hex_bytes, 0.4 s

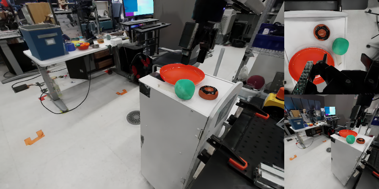R 150 166 396, -15 98 -15, -74 -21 -64, 88. Camera 277, 0 57 82, 100 1 0

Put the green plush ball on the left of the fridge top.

7FF8027FC800800800005
